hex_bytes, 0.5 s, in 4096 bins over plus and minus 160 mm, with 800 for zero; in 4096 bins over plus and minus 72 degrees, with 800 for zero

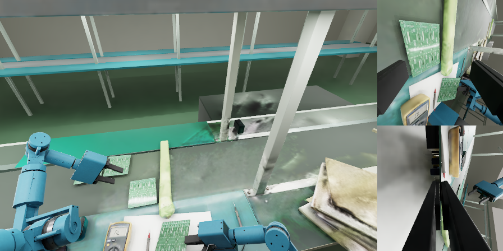R -4 701 280, -88 45 11, -45 -89 7, 2. L -322 634 511, 77 62 14, 61 -79 11, 72. Base. Camera 773, 0 58 81, 100 1 0

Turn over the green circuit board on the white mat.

81B90B6F3801806803FFF800800800800800800000800800800
